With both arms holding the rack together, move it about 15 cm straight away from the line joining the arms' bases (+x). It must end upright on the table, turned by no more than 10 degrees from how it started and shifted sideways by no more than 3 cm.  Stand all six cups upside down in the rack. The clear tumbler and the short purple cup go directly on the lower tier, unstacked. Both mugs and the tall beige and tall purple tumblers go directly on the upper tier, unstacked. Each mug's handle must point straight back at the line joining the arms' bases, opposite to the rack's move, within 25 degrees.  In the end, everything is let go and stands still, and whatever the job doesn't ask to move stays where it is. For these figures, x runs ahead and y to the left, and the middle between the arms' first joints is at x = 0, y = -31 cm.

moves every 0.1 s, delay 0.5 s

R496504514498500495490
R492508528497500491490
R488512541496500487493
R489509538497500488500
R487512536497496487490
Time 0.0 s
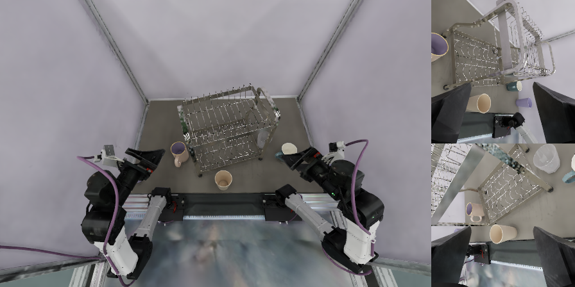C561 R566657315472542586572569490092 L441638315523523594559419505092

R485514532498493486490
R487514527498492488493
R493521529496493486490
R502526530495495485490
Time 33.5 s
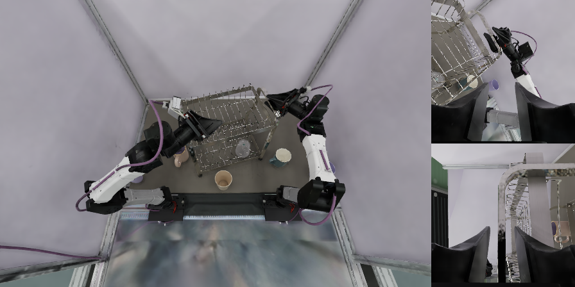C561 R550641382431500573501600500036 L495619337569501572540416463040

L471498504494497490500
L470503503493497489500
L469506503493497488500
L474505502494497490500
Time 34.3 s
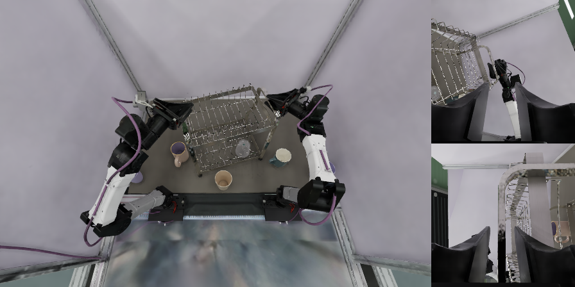C561 R550641382431500573501600500036 L471614350554495584525405479040

L477510497500496488500
L480509497500496490500
L482515502499495490500
L488519505499497491500
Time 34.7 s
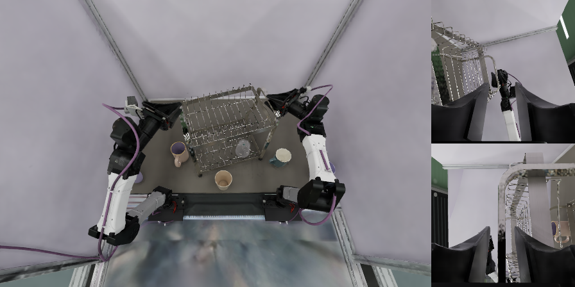C561 R550641382431500573501600500036 L462617353547496588519403486040

L490523505499498491500
L492525510498497492500
L497524513498497494500
L502522513499497495500
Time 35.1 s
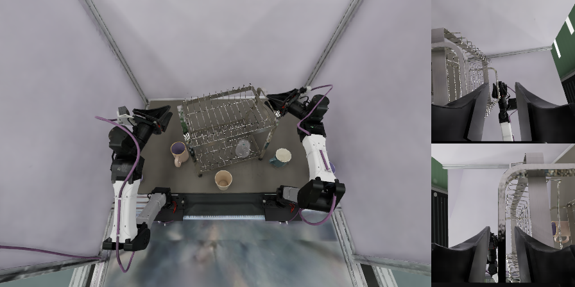C561 R550641382431500573501600500036 L450624355534496594510401492040

L510511514500498496500
L516499513502499497500
L517489512504500497500
L513491511503499498500
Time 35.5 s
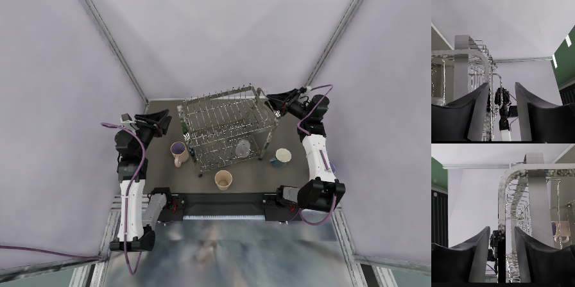C561 R550641382431500573501600500036 L446635359530499595503400498040

L509491509502499498500
L508492505
L508491503502500498500
L508490501
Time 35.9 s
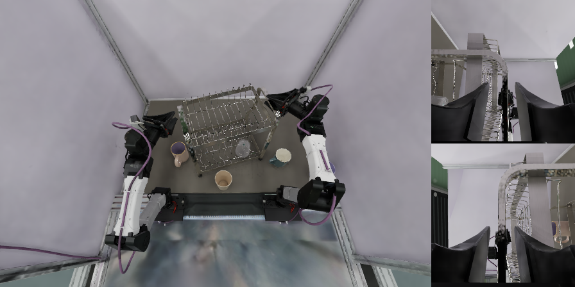C561 R550641382431500573501600500036 L451641363532502595501400501040

L507490501502501498500
L508490501
L507490501501501498500
L506489499
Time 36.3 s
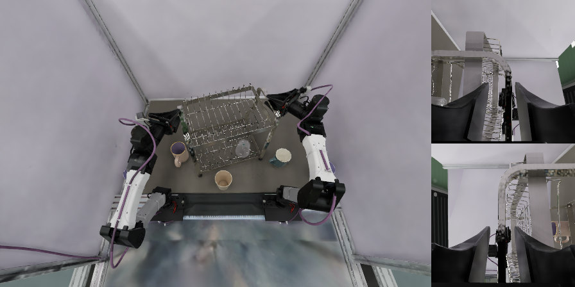C561 R550641382431500573501600500036 L454643366533503594501400503040

L502487498503500498500
L501487497503499498500
L501487496503499499500
L501487497
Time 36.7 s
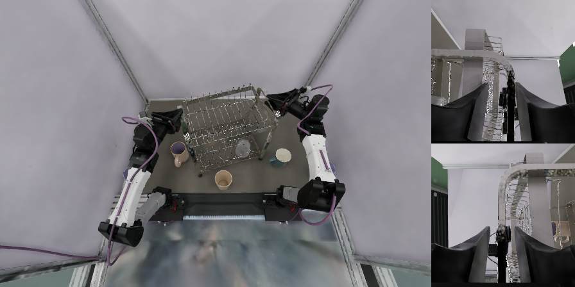C561 R550641382431500573501600500036 L457644368535504594501400504040

L500488497
L500489498
L500489497
L500492498
